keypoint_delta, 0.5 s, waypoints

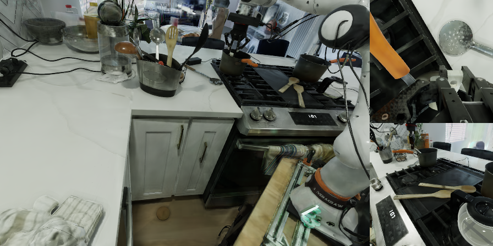R 298 278 976, -4 99 -10, -92 0 39, 22. Camera 449, 10 63 77, 99 -15 0

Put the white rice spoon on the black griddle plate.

R500440479484501522524501505
